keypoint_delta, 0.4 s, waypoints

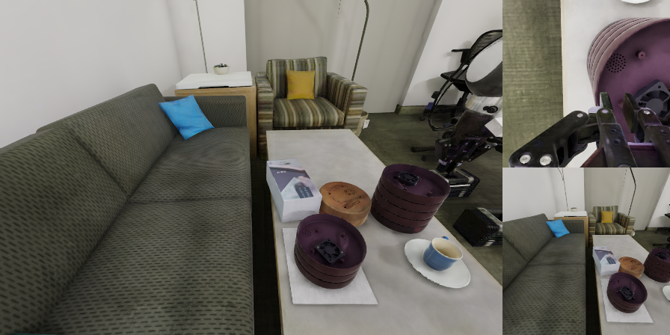R 556 344 485, -8 100 2, -100 -8 2, 18. Camera 547, -2 55 83, 100 3 0

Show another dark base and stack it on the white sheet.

R514513511507501497498501494
